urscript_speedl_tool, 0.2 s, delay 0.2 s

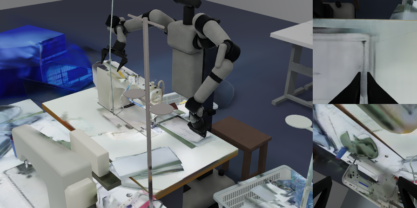R -237 756 1854, -43 82 -37, 90 34 -29, 89. L 236 1044 1646, 36 89 28, 63 -1 -78, 8. Camera 1085, 0 47 88, 100 0 0

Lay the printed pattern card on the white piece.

speedl(in_tool([0.000, 0.000, 0.000, 0.00, 0.00, 0.00]), a=5) # right
rq_move(2) # right
speedl(in_tool([0.005, -0.001, -0.003, 0.00, 0.00, 0.00]), a=5) # left
rq_move(255) # left
